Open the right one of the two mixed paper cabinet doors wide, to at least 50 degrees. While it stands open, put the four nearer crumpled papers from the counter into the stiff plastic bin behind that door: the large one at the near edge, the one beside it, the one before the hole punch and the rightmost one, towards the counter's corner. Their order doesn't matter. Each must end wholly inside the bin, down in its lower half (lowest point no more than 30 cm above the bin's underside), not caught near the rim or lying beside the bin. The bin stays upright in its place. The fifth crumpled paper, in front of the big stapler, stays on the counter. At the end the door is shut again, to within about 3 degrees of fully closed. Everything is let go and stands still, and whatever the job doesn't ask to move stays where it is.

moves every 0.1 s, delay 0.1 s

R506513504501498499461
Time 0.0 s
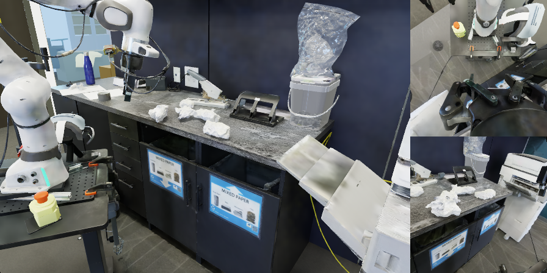C523 R427565499475596492468500595088e332474472

R512527507502495497461
R517539510503493496463
R513535509503493497473
R514537509503493497484
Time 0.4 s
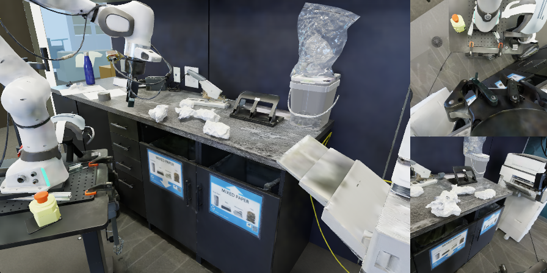C523 R430571501478597492465500594060e334473472

R516537509504492496494
R519541511505491495500
R514533508504493497500
R514535509504493497500
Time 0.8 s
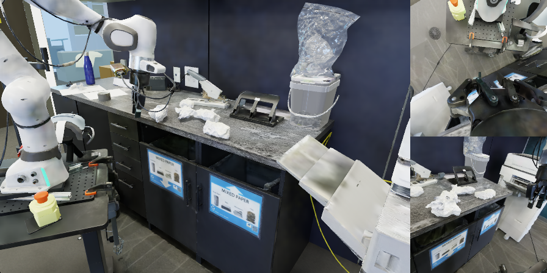C523 R435582503482598493459499591049e340472474

R517536510504492497500
R519541512505491496500
R515534510504493497500
R515536510505493497500
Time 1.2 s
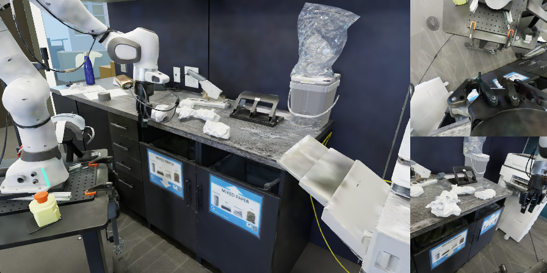C523 R440593506487599495452498588049e347471476

R517537511505493497500
R519541512506492496500
R515533510504493497500
R515536510504493497500
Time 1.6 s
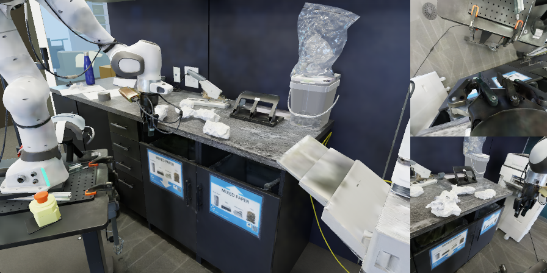C523 R444604509491600498446497584049e357471479

R517537511504493497500
R519541512505492496500
R515534509504494497500
R516537509504494497500
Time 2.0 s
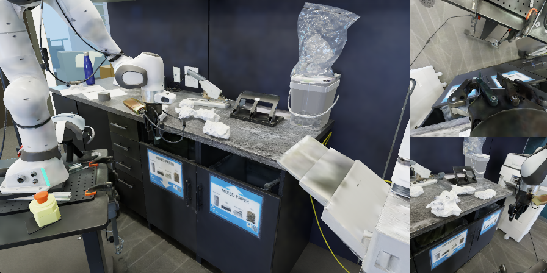C523 R449614512495600500441497580049e367473483

R518538510504494496500
R522541512505493496500
R519534509503494497500
R521536510503495497500
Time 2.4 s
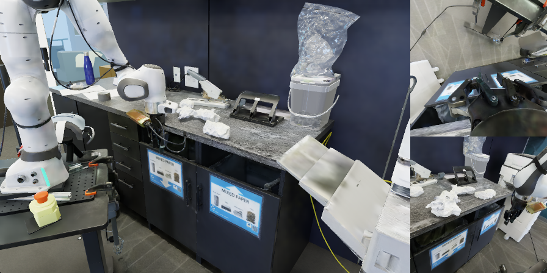C523 R453626515499600504436496576049e379476488

R523538512503495496500
R524542515504494495500
R520536512504495496500
R521538511504496497500
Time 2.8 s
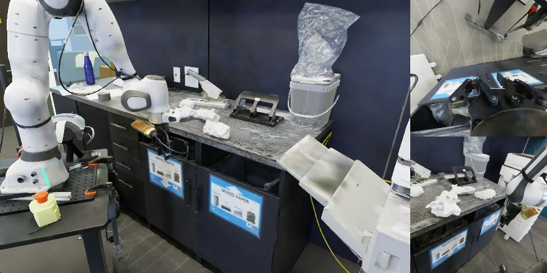C523 R457635518502600507433497574049e388481492

R523540511504496496500
R526543512504496495500
R522536510504497496500
R522539511504497496500
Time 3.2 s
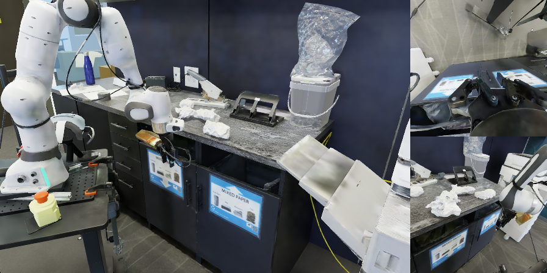C523 R461646520506599510430497571049e400488494

R523540512504497496500
R525543513505497495500
R521536511504498496500
R522539511504498496500
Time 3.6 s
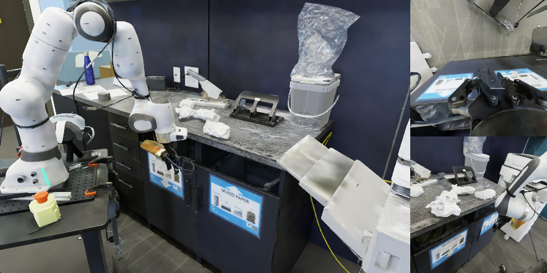C523 R466656523510599513428498569049e410497494

R523540512505497496500
R525544514505497495500
R522536512504497496500
R523539511504497495500
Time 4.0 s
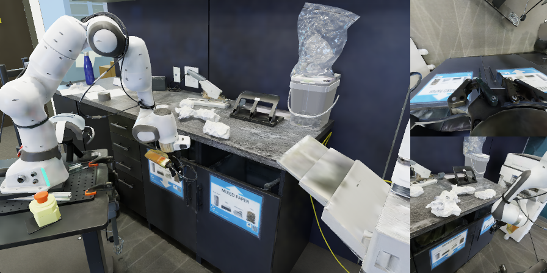C523 R470667526513598516427498568049e419508492

R524540513505496495500
R525542514505496494500
R522537512505497495500
R520535510504497496500
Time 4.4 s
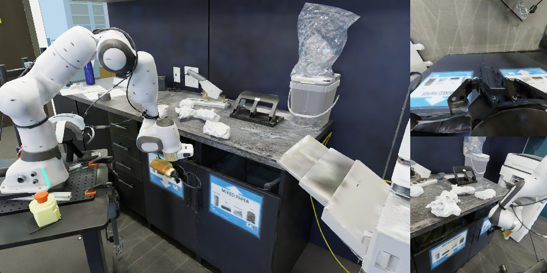C523 R475678529516597519425499567049e426519491

R518530510504497496500
R518525510504497496500
R516521509503498496500
R514518507503498496500
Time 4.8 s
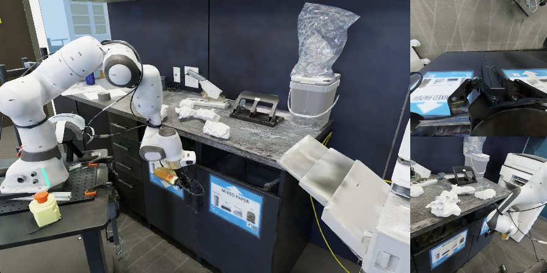C523 R479686531518596522424499565049e430529489

R512514506502498497500
R511512506502498497500
R510511505502498497500
R510510505502498497500
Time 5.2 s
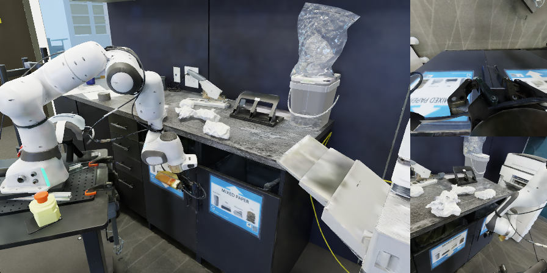C523 R481691533520595523424500565049e432535489

R509510504502498498500
R508508503502498498500
R507505502502498498500
R505503502502498498500
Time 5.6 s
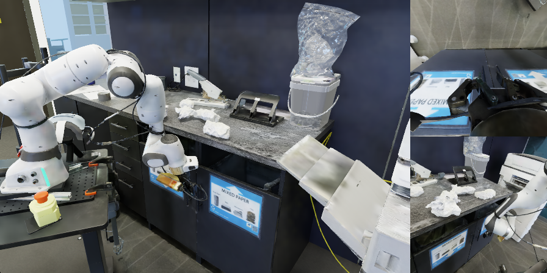C523 R482693533520595524424500565049e432538489

R504501502
R504501502
R504500502
R503501501
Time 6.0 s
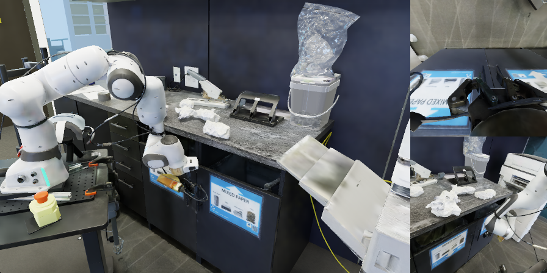C523 R483693534521595525423500564049e432539488

R502501500
hold
hold
hold
